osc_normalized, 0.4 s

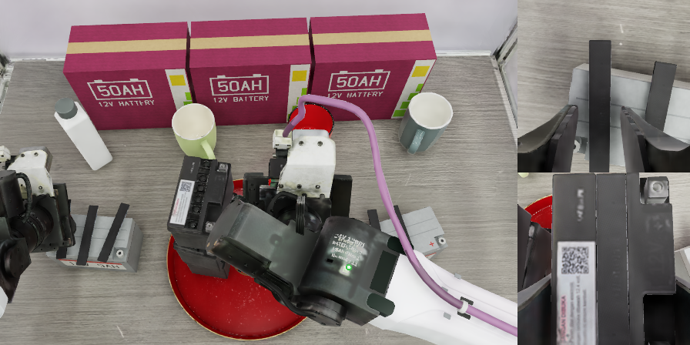R 241 -41 271, 82 -3 -58, -3 -100 1, 71. L 282 344 112, 65 6 -76, 10 -100 0, 33. Camera 1 0 858, 45 1 -89, 0 -100 -1

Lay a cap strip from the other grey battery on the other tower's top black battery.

[0.001, 0.000, 0.000, 0.000, 0.000, 0.000, -0.26, -0.001, -0.005, -0.040, -0.009, 0.036, -0.003, 0.22]
